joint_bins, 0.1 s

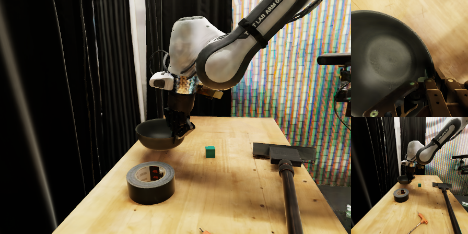R joints 3 8 -10 -127 -11 145 -48, 590 -86 94, 19 -16 -97, -74 63 -25, 4. Camera 425 510 364, 25 -92 -30, -97 -25 -4

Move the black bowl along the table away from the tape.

124 129 127 129 130 128 122 0
